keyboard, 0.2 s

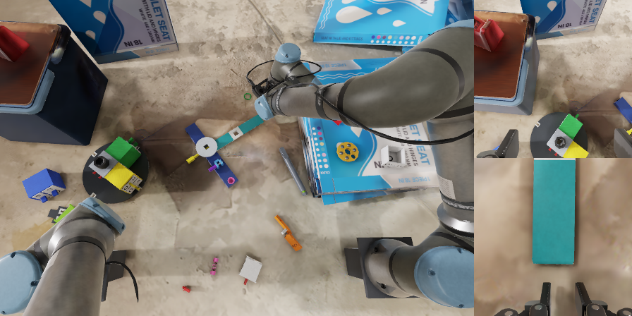R 135 909 536, -14 98 -10, -58 0 82, 26. L -502 335 291, 0 87 49, 100 -2 3, 87. Camera 945, 1 94 33, 100 -1 0

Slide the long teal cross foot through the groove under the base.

R> a5 f10 s1 q1 x1
